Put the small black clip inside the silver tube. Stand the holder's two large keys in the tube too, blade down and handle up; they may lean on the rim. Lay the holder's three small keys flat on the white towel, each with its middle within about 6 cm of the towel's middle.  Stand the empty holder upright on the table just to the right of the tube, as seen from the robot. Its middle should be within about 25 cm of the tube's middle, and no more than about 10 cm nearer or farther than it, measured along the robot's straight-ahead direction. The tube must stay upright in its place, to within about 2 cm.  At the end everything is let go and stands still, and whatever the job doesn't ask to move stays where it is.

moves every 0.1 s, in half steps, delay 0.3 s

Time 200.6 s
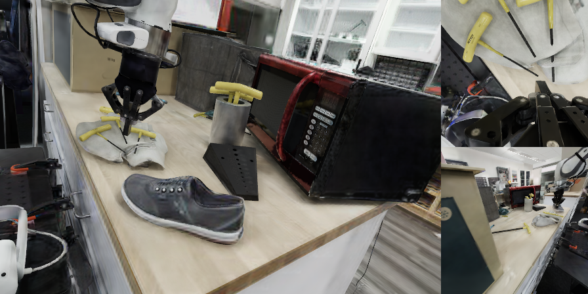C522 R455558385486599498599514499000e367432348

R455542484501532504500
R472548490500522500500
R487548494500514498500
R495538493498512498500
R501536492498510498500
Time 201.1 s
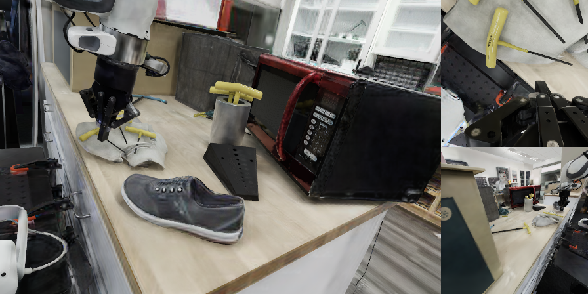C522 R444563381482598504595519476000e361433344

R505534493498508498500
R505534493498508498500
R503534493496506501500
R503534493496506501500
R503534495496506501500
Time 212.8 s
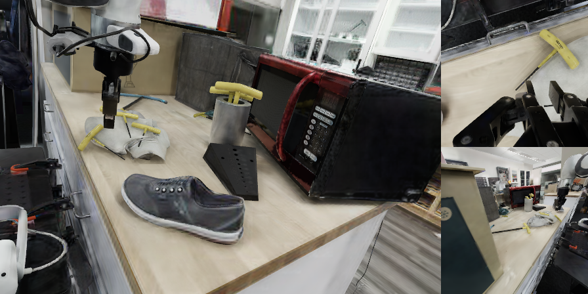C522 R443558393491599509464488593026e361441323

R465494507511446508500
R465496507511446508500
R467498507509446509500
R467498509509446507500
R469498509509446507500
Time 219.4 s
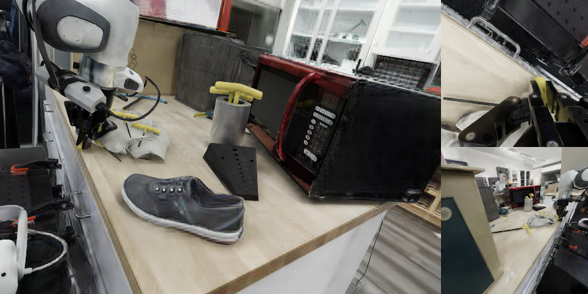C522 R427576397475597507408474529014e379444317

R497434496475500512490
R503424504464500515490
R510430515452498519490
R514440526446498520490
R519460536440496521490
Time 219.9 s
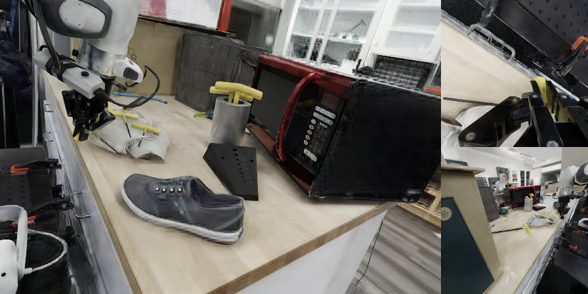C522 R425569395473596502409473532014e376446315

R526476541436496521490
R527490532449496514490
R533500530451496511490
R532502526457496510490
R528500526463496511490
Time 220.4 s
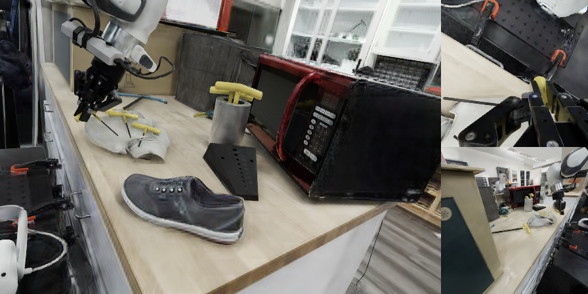C522 R424559400460589478413471539014e386438332

R528498522471494510490
R526500523481492507490
R523502521488492504490
R518504524494494503490
R514502524497496505490
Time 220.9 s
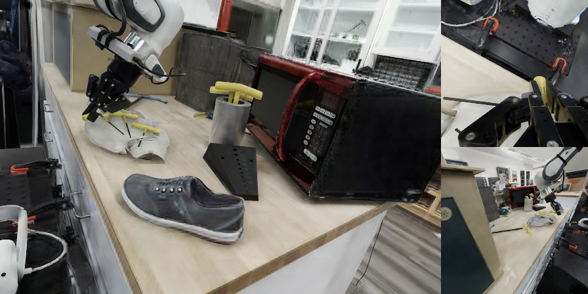C522 R427560403455580460415475546014e388433362

R512502525499496504490
R509500521499494504490
R509498517498494502490
R506496515498494502490
R504494516500494502490
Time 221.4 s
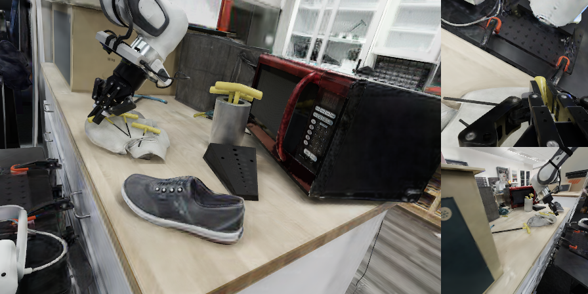C522 R429562405455579457415476546014e387434373

R502494516501494504490
R502494516501494504490
R502496514
R503498508
R503500504
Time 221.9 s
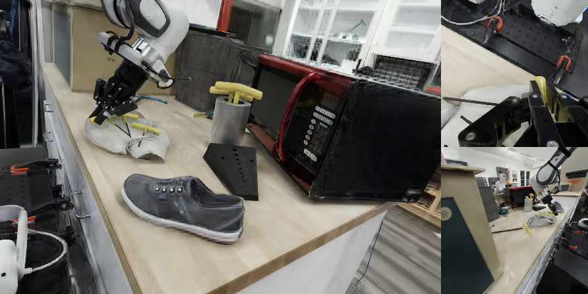C522 R429562406455578457414475545014e387434375

hold
hold
hold
hold
hold
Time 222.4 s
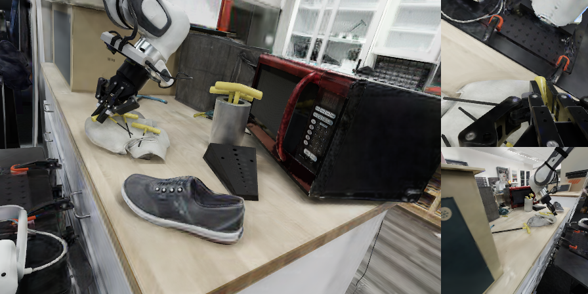C522 R430561408456577455413475543014e386435379

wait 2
R498504502
R500508502
R502514502
R504518501
R506518499
R508516499
R510514499
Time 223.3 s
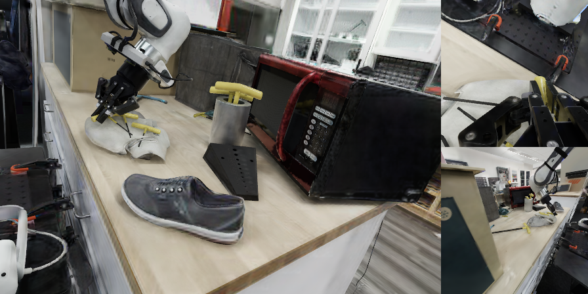C522 R429562408454577456414474544014e386435379

R510512501
R510510501
R508508501
R504506501
hold
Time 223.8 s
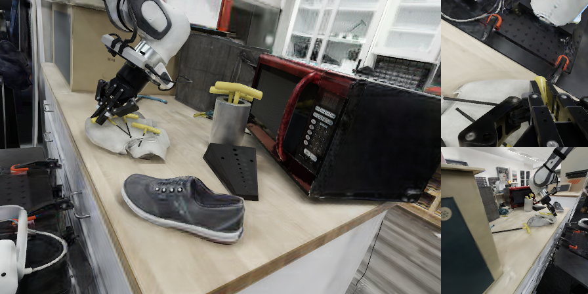C522 R429563408454577455414474544014e386435381

hold
hold
hold
hold
hold
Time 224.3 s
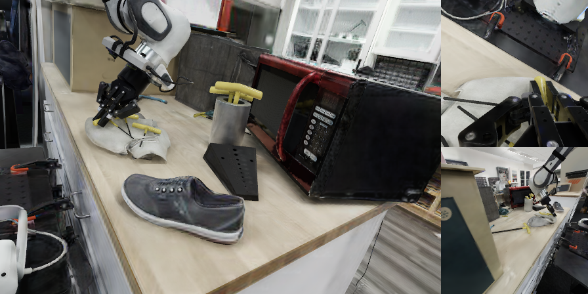C522 R430564408455578456414475544014e386435382

R500498500500502500514
R500498500500502500510
R500498500500502500510
hold
hold
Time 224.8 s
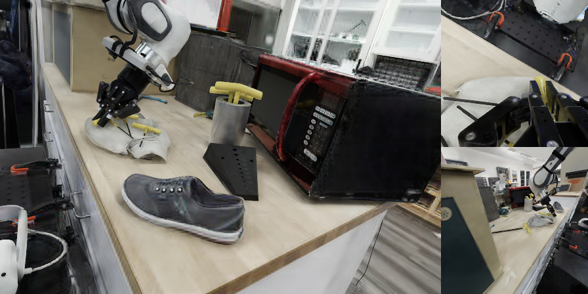C522 R430564408455578456414475544017e386435382

hold
hold
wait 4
R501464506
R504430514
R501426518508486497476
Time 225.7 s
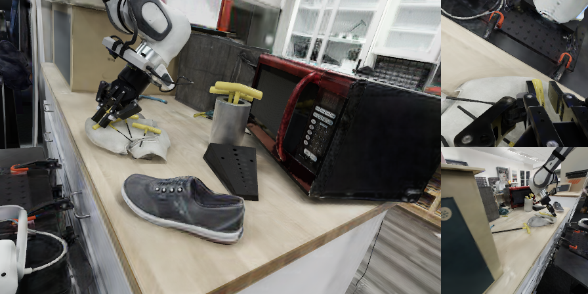C522 R430564408455578456414475544023e386435381

R499434518517472493476
R488452518525462492478
R479466519527458494488
R472478518529454494500
R471488522533452493500
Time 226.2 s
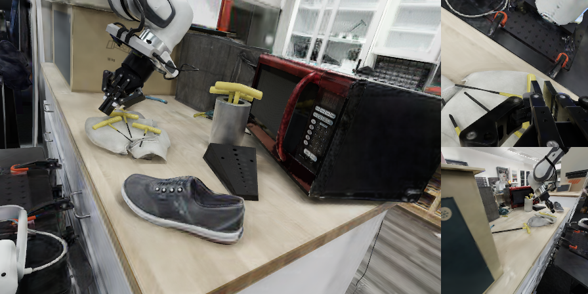C522 R433556411459580456410475537007e387434374

R473494524535450493500
R473496524535448493500
R475496524535446493500
R475496524535446493500
R476498526536446495500
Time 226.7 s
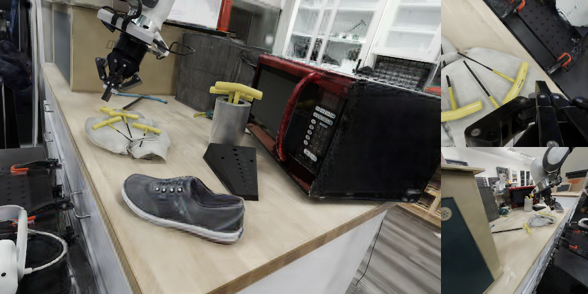C522 R431550416475589462403476506000e389434353

R477498526536446495500e505528398
R477500524536446495500e504532402
R479500523535444493500
R481502521535444493500
R481502521535446493500
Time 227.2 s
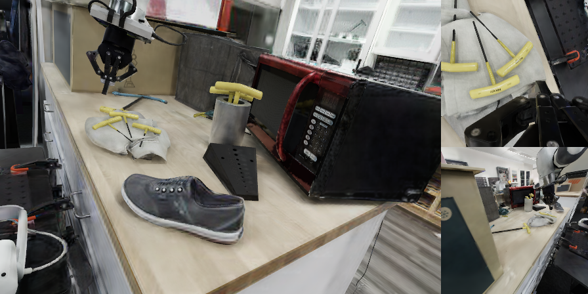C522 R429548422489596475405482473000e390437337

R479502523535446493500
R479502523533446491500
R476502526525442494500
R476504528518438497500
R474506532510436499500
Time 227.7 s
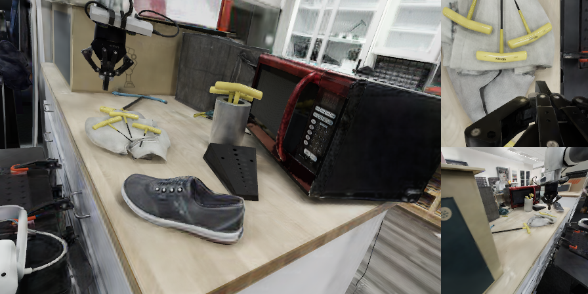C522 R427546427497600491416493447000e391441326

R475508538506434499500
R478512542502434498500
R482512543502434498500
R486512544500436498500
R490512544500436498500
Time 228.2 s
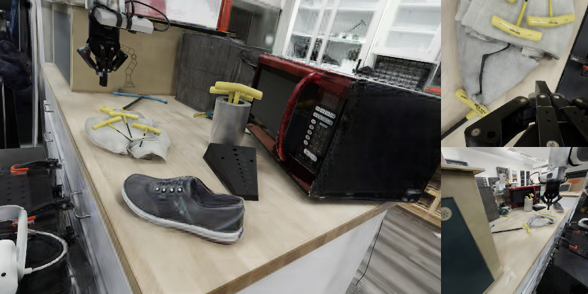C522 R424545432500600500438500422000e394445321

R492514544500436498500
R495516545500436498500
R499516535500452498500
R501514532497456496500
R502514530497458496500e514486542
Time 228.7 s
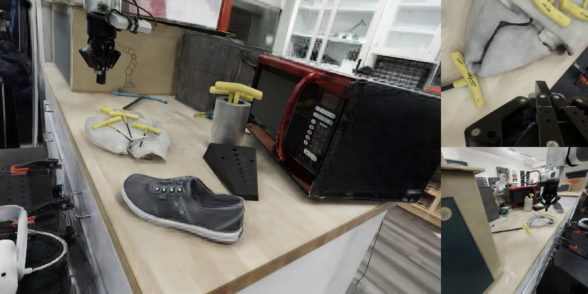C522 R420546439499600501469501405000e400445325

R500514530499458496500
R502514526499466496500
R502514524499468496500
R502514524497468496500
R500512526499466496500
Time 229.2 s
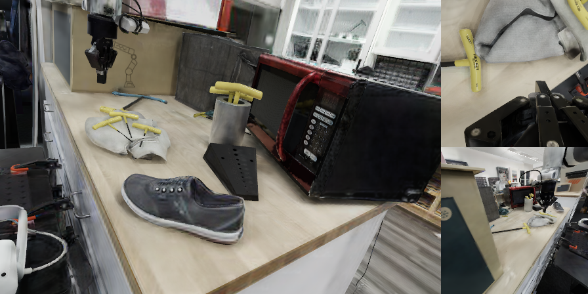C522 R418546443499600501492501400000e403445329

R500514528499464496500
R501512522499472496500
R505512518500480498500
R506512513500486498500
R506512511500488498500
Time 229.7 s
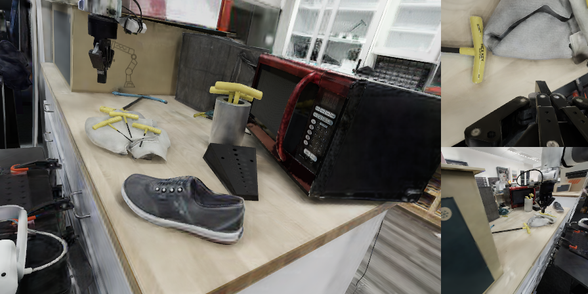C522 R417547446499600501507501400000e405444332

R505512509500488498500
R503510510499490496500
R503510508499492496500
R503506506
R503504504
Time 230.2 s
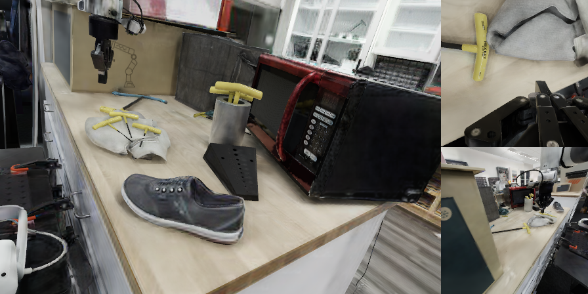C522 R418547447499600501512501401000e406444333

hold
hold
hold
hold
hold
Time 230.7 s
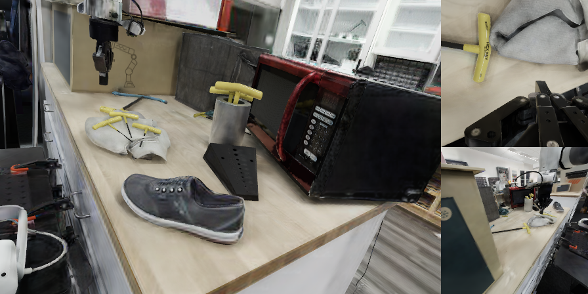C522 R418548448501600500515500401000e406443335

R492526489
R485554480500502502500
R483556478
R476572471
R473578470500504500500
R473576470
R476580471498508500500
R478582475498508500500
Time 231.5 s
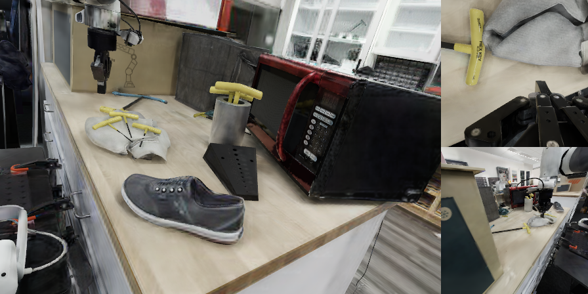C522 R417556446500600501516501401000e406443336

R487580482498508498500
R492578487498508498500
R495556493497506496500
R501540496497506496500
R508526499497506496500
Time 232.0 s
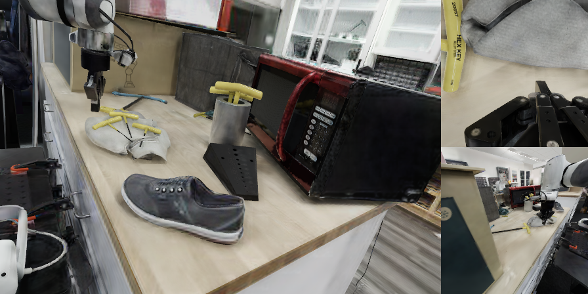C522 R414569442499600501515501401000e405441341

R512518502500506498500
R517510504500506500500
R519506505
R519502507
R519500507
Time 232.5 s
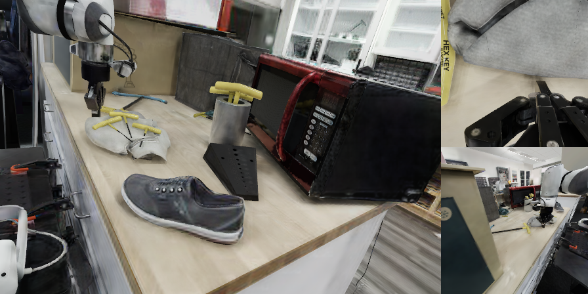C522 R415576442500600501515501401000e404439349

R521500507
R521500507
R519502507
R513502506
R513502506
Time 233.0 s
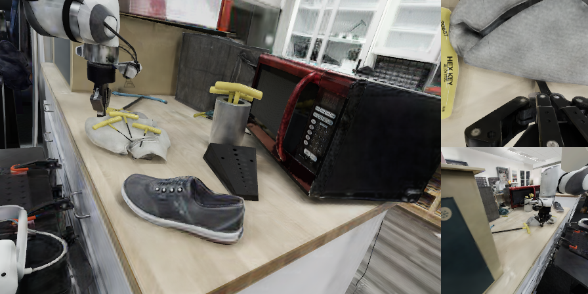C522 R419576443501600501513501401000e404439351

R513500506
R513500506
R509500505
R504500501
hold
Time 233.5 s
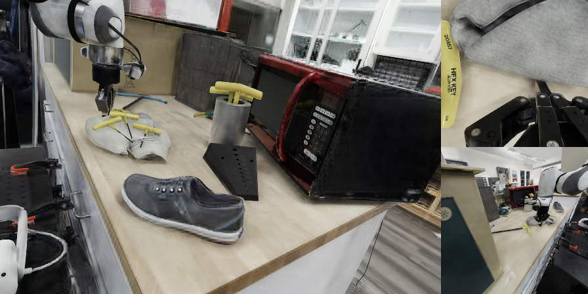C522 R422576444501600501514501401000e405439352

hold
hold
hold
hold
hold
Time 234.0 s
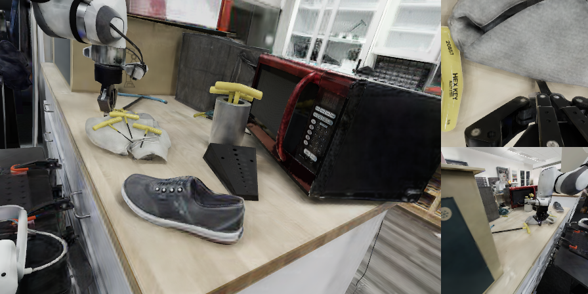C522 R423576444501600501513501401000e405439353

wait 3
R488494498
R475490494
R475462492
R476438487
R483398482
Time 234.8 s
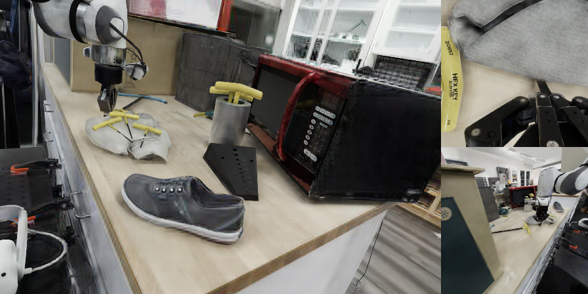C522 R423576445500600501513501401000e404439353

R489366481501506504500
R506344471503508504540
R520336459505508503540
R536342440505508503540
R545350425505508503540
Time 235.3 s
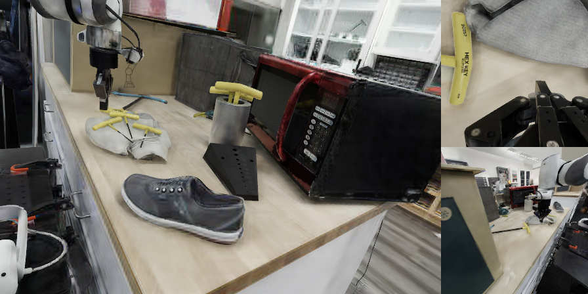C522 R420564445502600499516498401001e403440343

R552358415503506504540
R556362413502504502540
R556364413502504502540
R556366413500502500540
R556366413500502500531
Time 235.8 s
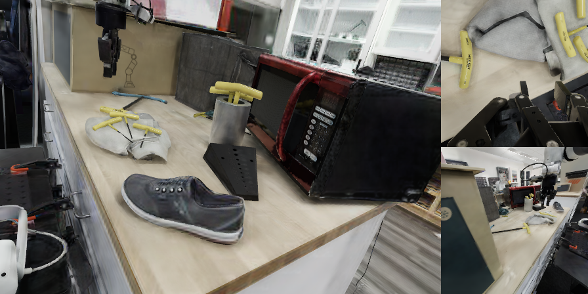C522 R429534435501600500513500401047e402449321

R556366413500502500522
R539404434498504498513
R522442454e477504483
R508476471
R501492478494502499500
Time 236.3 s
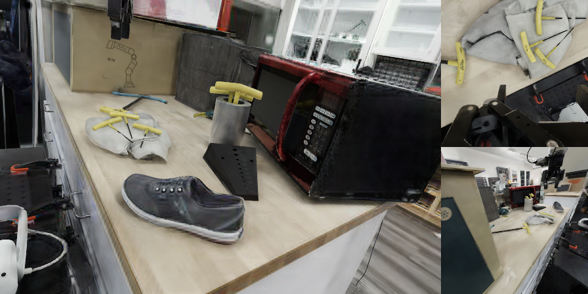C522 R438513424500600502513502401085e400455311

R501496478494502499500
R501496478494504499500
R501496482495504497500
R502494488
R503496493
